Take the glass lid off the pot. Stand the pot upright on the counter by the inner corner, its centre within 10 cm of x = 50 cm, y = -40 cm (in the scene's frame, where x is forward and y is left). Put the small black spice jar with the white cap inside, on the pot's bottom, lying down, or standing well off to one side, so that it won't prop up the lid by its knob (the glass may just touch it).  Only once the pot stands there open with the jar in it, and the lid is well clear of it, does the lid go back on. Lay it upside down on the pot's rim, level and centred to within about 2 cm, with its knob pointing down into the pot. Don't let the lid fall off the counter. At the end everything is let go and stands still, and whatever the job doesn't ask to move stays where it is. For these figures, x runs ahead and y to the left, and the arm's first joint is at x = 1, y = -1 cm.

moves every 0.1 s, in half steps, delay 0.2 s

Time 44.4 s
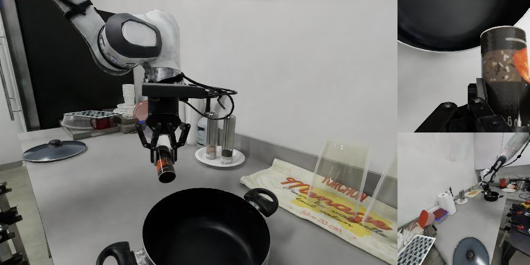C517 R481557360504596472405494468040e390425338

R553500453491506493490
R554502451491506491490
R558502448489506491490
R563500440487506492490
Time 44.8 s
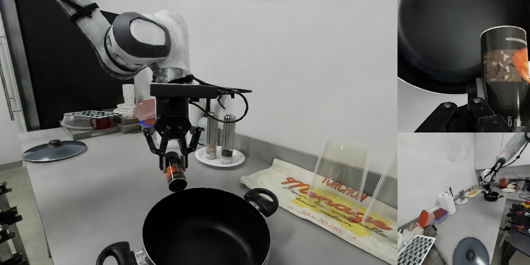C517 R488556350506594466404496471040e393426339

R553502455491506493490
R553514453489506493490
R554526451487506492490
R551530453487504492490
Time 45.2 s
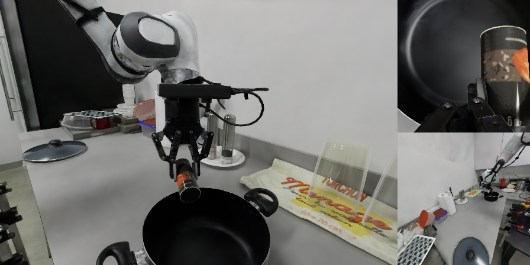C517 R495556341508591460403497474040e396429339

R547552456487504492490
R543568460487502492490
R540574469489502491490
R535586475489500491490
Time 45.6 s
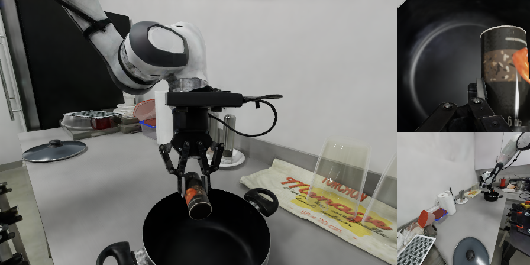C517 R500560332509588453403497477040e400433341

R532594480489498491490
R530598484489498491490
R527578491491498491490
R526572497495498493490
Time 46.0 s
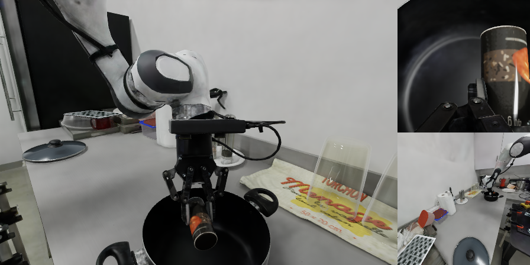C517 R502570327510584447403497478040e405440345

R525562503499498492490
R523556505501498494490
R519540508501498494490
R517536506503498496490
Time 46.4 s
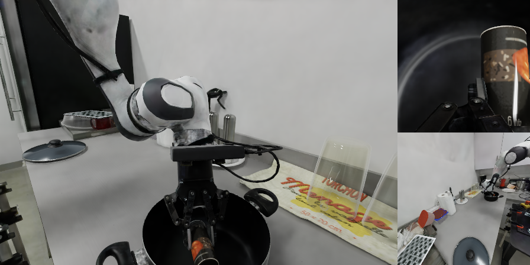C517 R503581324510582443402497478040e410448348

R517532506503498496490
R517530506505500495490
R515526506505500495490
R515526506505500495490
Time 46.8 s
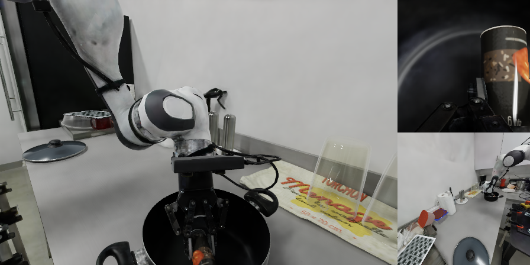C517 R504586323511581442403497477040e412452350

R513526508505500495490
R513526508505500495490
R513526508505500495490
R513526508505500495490
